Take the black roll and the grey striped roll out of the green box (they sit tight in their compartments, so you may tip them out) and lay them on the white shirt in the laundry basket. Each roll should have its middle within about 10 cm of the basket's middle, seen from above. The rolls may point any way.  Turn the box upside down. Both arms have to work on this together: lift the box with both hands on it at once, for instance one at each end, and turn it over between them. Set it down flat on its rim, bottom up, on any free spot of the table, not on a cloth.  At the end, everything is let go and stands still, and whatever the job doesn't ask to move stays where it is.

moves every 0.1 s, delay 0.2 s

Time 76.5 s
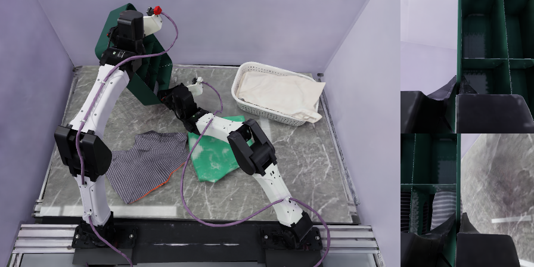C560 R472716420459525588545589495005 L437641428466526590545589491003

R501497505504507523496 L543480502502504522498
R501497504504507524496 L545481501502503522498
R501497503504507522496 L541484501502503521498
R502499503504507523496 L545488501502503522498
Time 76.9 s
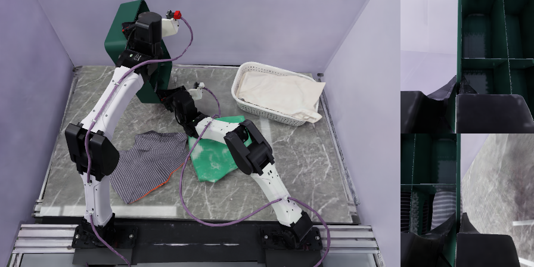C560 R470716421458518589531595496005 L448637428465519592531595492003

R502499503503507524496 L547491500502503522498
R503500502503507522496 L544493500502503521498
R503502502503507522496 L545497500501503521498
R503503501502506522496 L545500500501503522498
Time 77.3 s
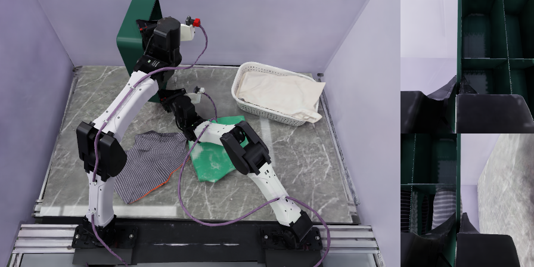C560 R468716421457507590513599498005 L460633426464510593513599494003

R503502501502506520496 L539500500501503519498
R503502502501506517496 L533500500502503517498
R504500502501505513496 L521498501501502512498
R504500503501505509496 L513496502501502509498
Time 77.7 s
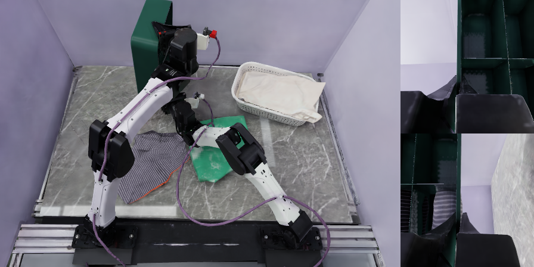C560 R466717421459498591495600500005 L474634425464502593495600496003

R505501503500505507531 L509496504500502506498
R506502503500505506531 L508498505500502505498
R507503503499505506526 L508499506500503505498
R505491502502504509500 L508500507501504502498
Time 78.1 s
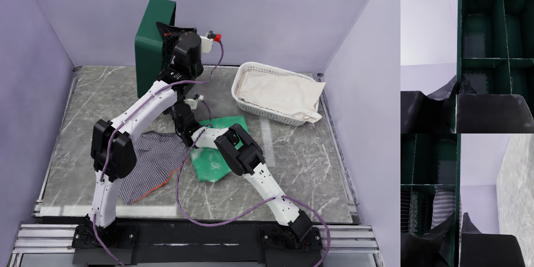C560 R466716421459495591491600502008 L477633424464500593490599497003

R505488503502503509500 L508497506502504501498
R504486502502502509500 L506496504502504499498
R502485501502501508500 L505495504502504499498
R500485500502500506500 L504495503502504498498
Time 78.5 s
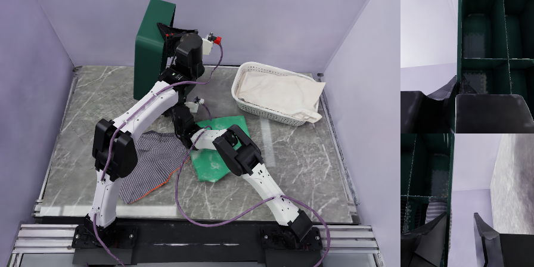C560 R467721421463498593492600499035 L477635424463500593484599494003

R499486500503499505500 L503496502502503498498
R505489496503499503500 L502497501502501498498
R512492492502499502500 L500497500
R523497484501498500500 L499498500
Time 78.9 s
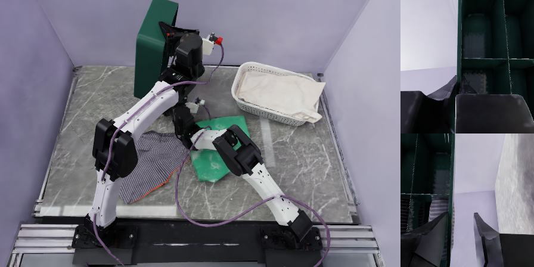C560 R467719421465495593487599500035 L479634425466499594484599495003

R533498477501498498500
R533492480501498497500 L498498499
R535485480504497492500 L497494497
R535473480508496489500 L497494497
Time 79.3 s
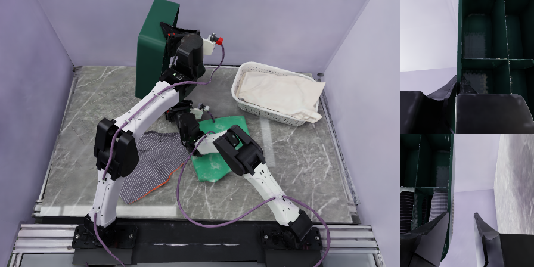C560 R474724416465496594487599499035 L479635426466499594484599495003

R526466484509496491500 L498496497
R525459485511496487500 L498497498
R524461483513495484500 L498496498
R529471475512493477500 L498497498
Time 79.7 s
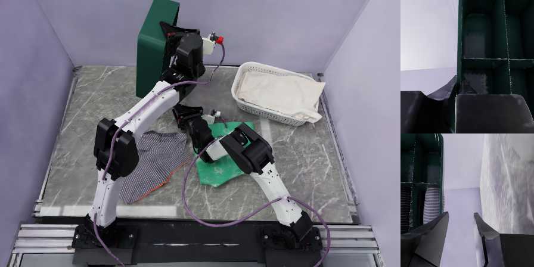C560 R484728410463502593496600496035 L479635426466498594485599496003

R532472474513493475500 L499499498
R532473474513492474500 L501506499
R532473473514491473500 L502512501
R531475472514491473500 L506523503
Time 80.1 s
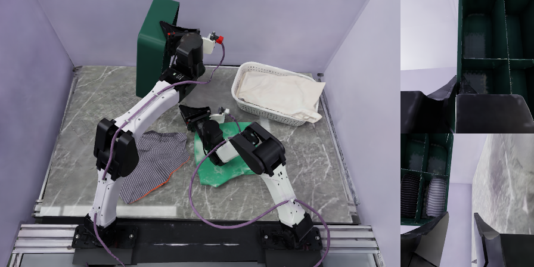C560 R492723404459502591512599503035 L479634426466498594485599497003

R531478472514490473500 L510535505
R533480473514490473500 L514549508
R534482473514490472500 L518560511496500503498
R538482477513490472507 L520567513495500503498
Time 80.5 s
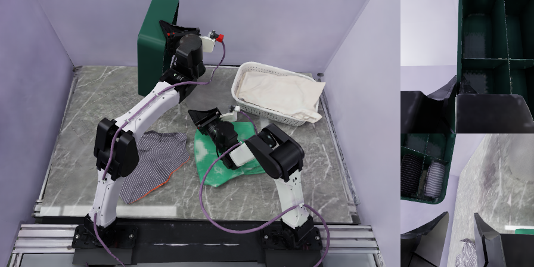C560 R504718396453505588537592514035 L479634425465495594488599501003

R541483480513489471507 L520570514494500504498
R543485482512488471513 L518566512495500504498
R545489483511488471508 L515559509496500504498
R531497483507490476505 L511546506496500503498
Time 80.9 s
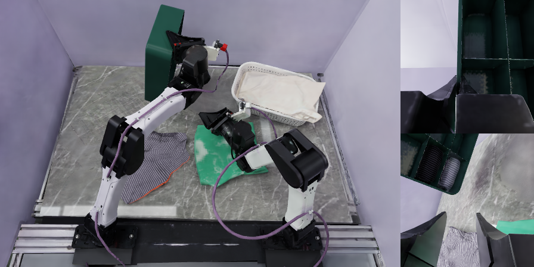C560 R516710392449506586554579527043 L484646428466496594488599500003

R529500482506489477507 L508539503496500504498
R531502480506488476507 L507535502496500504498
R529505481504489479506 L506534502496500504498
R535499482506490479508 L507535502495500505498
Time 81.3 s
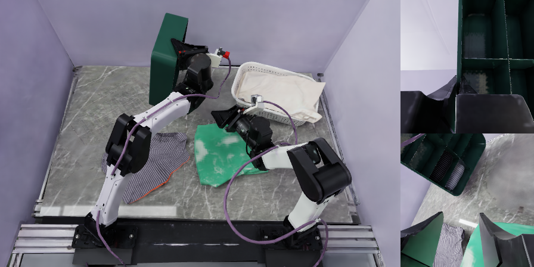C560 R527704391445508583566564538053 L486653429466496594488599500003

R534498480507488479508 L507536503495500505498
R529502479505488481505 L507536503494500506498
R534501479506488481508 L506535503494500506498
R533501478507487480507 L506533503494500506498
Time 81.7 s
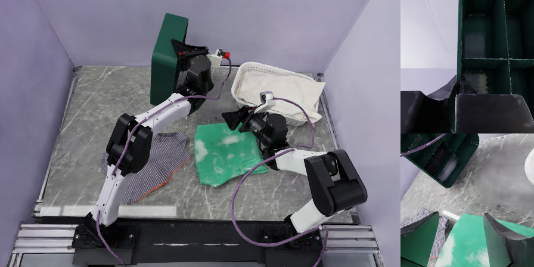C560 R537701389442511581573552545063 L486654428466494594489599502003

R530504478506487482505 L505532503494500505498
R533502477507487482507 L505531503494500505498
R531502476507486483507 L506531503493501505498
R529503476507487484506 L506530503493501505498
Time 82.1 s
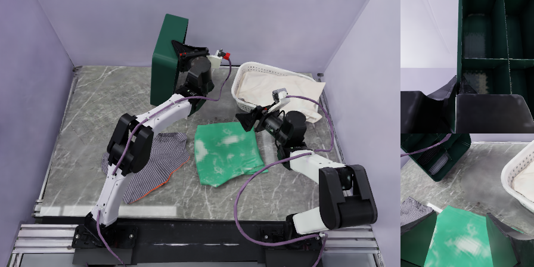C560 R551696388439513578577534554071 L486655428465494593488599503003

R526501477507487486508 L504522502495500504498
R520501479507487488507 L502510501497500502498
R516501480506488489505 L500505501
R513500483505489491500 L499505502
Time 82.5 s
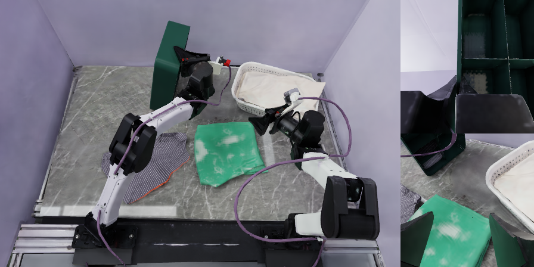C560 R561694385436514575577520561081 L488661429466496594485599499003

R509497484505490493500 L499504501
R506495487504492494500 L499504501
R505494489504493495500 L499504501
R505492490505493496500 L499504501
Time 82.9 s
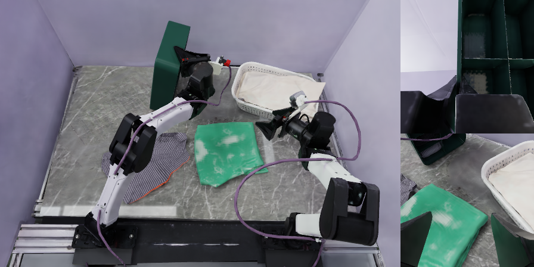C560 R567694382433516572574512566083 L488661429466496594485599499003

R506491491505494496500 L499504501
R507492491505494496500 L499504501
R505492492504494496500 L499504501
R502492492503495497500 L499504501
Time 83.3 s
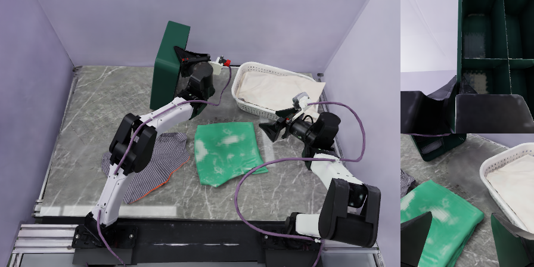C560 R569694381431516571572508569083 L488661429466496594485599499003

R499493492502496498500 L500504501
R498494492502496499500 L499504501
R498494493502496499500 L500504501
R498495493501497499500 L500504501
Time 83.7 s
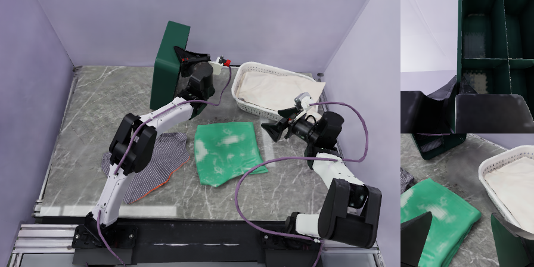C560 R571693381430516570571505570083 L488661429466496594485599499003

R499496494 L500504501
R499497496 L500504501
L500503501
L501504501
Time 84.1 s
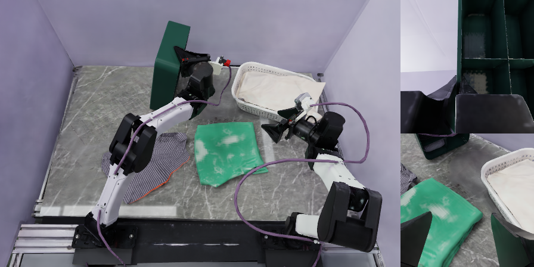C560 R570691380429516569570503572083 L488661429466496594485599499003

L501503501
L501503501
L500503501
L500503501
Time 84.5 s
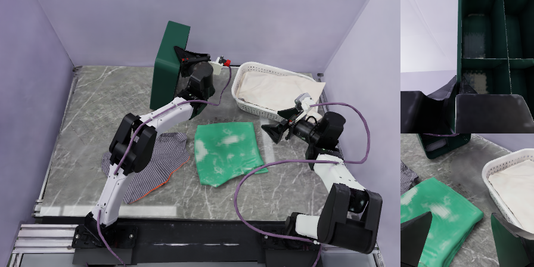C560 R570691379428516568569503572083 L488661429466496594485599498003

L500503500
L501503500
L503501500499500502508
L505500500500500503500
L512500499500500505500
L518501498501500506500
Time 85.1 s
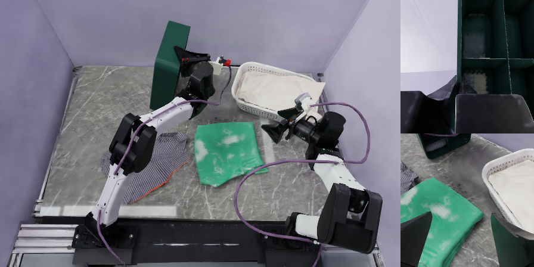C560 R570691379428516568569503572083 L488661429466497594485599498003

L526503497502500504500
L532504496503500502500
L535506495503500500500
L537509494503500499500
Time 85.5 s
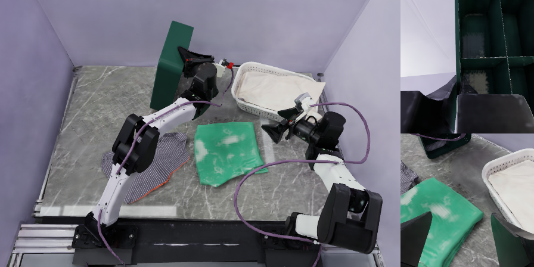C560 R570691379428516568569503572083 L491662429466497594479598495004

L537511493503500498500
L534511492503500498508
L528511492502500497500
L524510492502500497500
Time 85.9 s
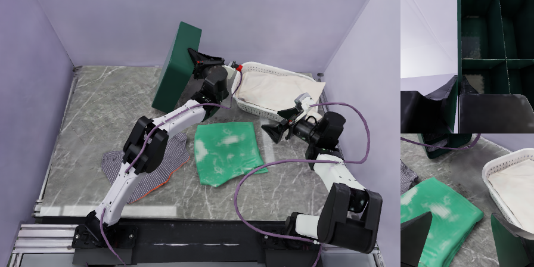C560 R570691379428516568569504572083 L501664429466495594476597496005

L520509494503500496508
L517508494503499496500
L516508493503499496500
L513507493503499495500
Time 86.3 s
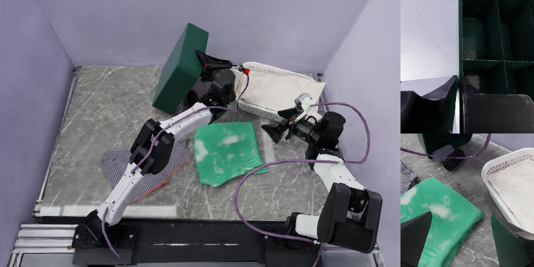C560 R570691379429516568569504572083 L508666428467495594475597496008

L510507494503499495508
L509506494503498495500
L509507494503498495500
L507506494504498494500
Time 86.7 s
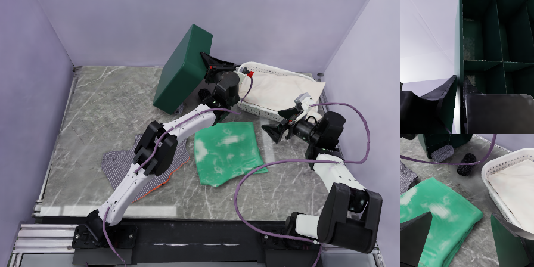C560 R570691379429516568569503572083 L511667428469496595474596496009

L505505494504498494500
L502503494504497494508
L500502495504497494500
L500502495504497494500
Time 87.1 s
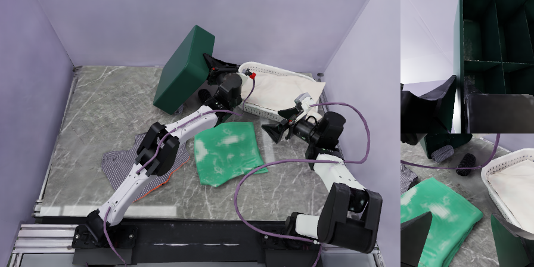C560 R570691379429516568569503572083 L513668427469496595474596496010

L499501495504497494500
L499501495504497494500
L498500496503498495500
L497499498503498496500
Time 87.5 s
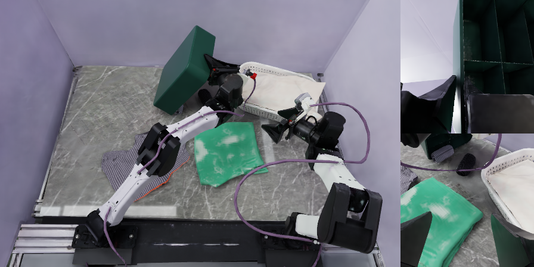C560 R570691379429516568569503572083 L514669427469495595475597496011

L497499499502499497500
L497499499502499497500
L497499499
L497499499
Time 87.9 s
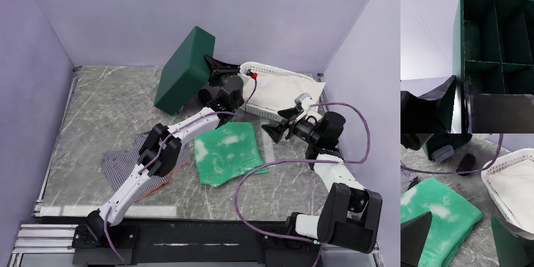C560 R570691379429516568569503572083 L514669426468495595476597497011

L498499499
L498499499
L495497500
L491496501
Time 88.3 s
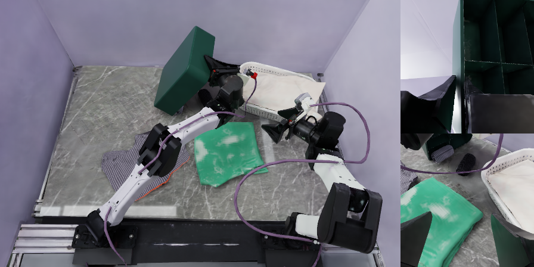C560 R570691379429516568569503572083 L514669426467495594477597498011

L482492502500500499504
L473488503
L462483504499500500490
L450479508
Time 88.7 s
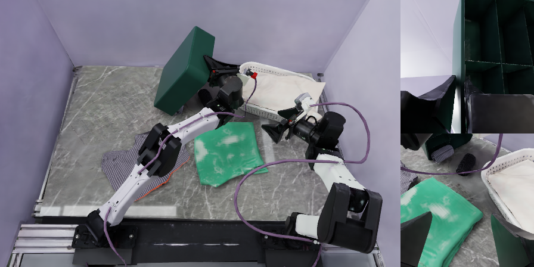C560 R570691379429516568569503572083 L514669426467494594478598499011

L457482509
L457484509
L463488508
L463489506499505500500
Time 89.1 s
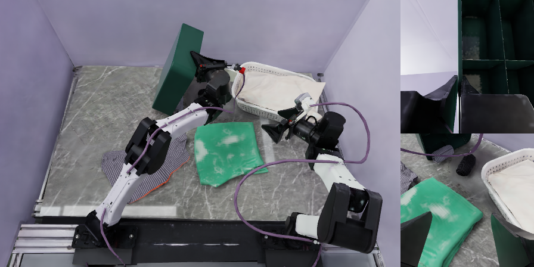C560 R570691379429516568569503572083 L500664427464494593478598498005

L462487505498505501500
R497502499498500500500 L458482505497505503500
R495504498495501501500 L452478507497503503498
R495504498495501501500 L461478506497503504498
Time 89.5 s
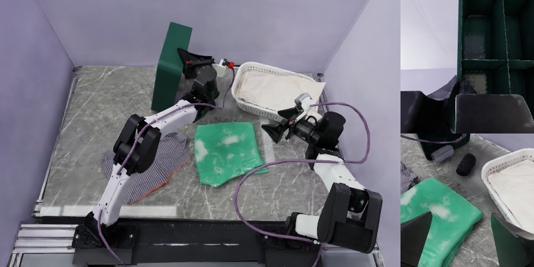C560 R570691379429516568569503572083 L490662427464494593484599500003

R489509496489503502500 L461475505497503505498
R484512493485504502500 L462472502497504506498
R482513492483505502500 L466470500497505506498
R482513490482506501500 L459470500498504506498
